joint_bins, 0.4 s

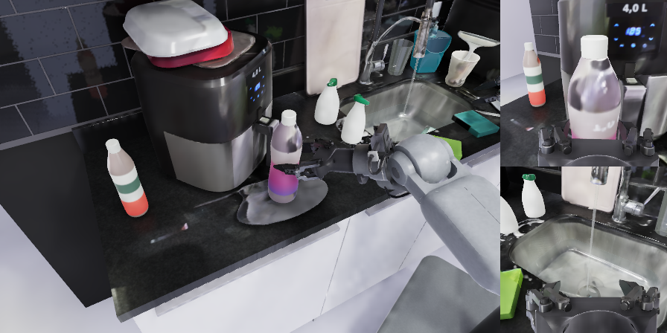R joints 33 -22 -101 129 70 -9 11, 405 -342 279, 77 19 -60, 24 -97 0, 89. L joints 46 -42 -6 -105 -61 24 -45, 630 354 338, 91 21 -34, 23 -97 0, 73. Camera 293 816 842, 51 -53 -68, -73 -68 -2

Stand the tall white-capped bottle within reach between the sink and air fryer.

128 128 128 128 128 128 128 255 102 102 160 131 139 138 123 158
